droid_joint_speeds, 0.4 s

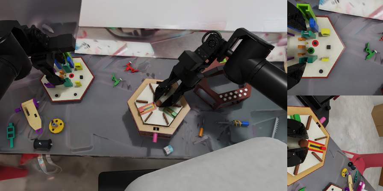R joints -53 -29 69 -68 -17 -12 80, 376 -7 149, -45 63 -63, 82 58 0, 20. L joints -63 40 -78 -50 0 8 -68, 532 341 69, -2 -17 -98, -100 -2 3, 73. Camera 151 56 914, 31 -2 -95, -5 -100 0

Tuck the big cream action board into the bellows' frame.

[0.01, 0.03, 0.01, 0.08, 0.01, -0.05, 0.00, 1.00, 0.00, 0.00, 0.00, 0.00, 0.00, 0.00, 0.00, 0.66]
